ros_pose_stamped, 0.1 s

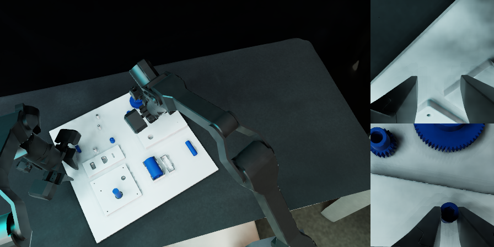R 490 3 48, 37 19 -91, 46 -89 0, 9. L 352 255 43, -12 -23 -96, 89 -45 0, 28. Camera 20 -1 807, 47 -10 -88, -23 -97 -2
right_pose: {position: {x: 0.4902, y: 0.0028, z: 0.0483}, orientation: {x: -0.949, y: -0.230, z: -0.207, w: 0.049}}
right_gripper: {position: 0.0088}
left_pose: {position: {x: 0.3518, y: 0.2554, z: 0.0425}, orientation: {x: 0.845, y: 0.518, z: -0.114, w: 0.069}}
left_gripper: {position: 0.0282}

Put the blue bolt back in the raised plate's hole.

right_pose: {position: {x: 0.4873, y: 0.0009, z: 0.0461}, orientation: {x: -0.934, y: -0.226, z: -0.269, w: 0.065}}
right_gripper: {position: 0.0000}
left_pose: {position: {x: 0.3519, y: 0.2555, z: 0.0425}, orientation: {x: 0.845, y: 0.518, z: -0.114, w: 0.069}}
left_gripper: {position: 0.0283}
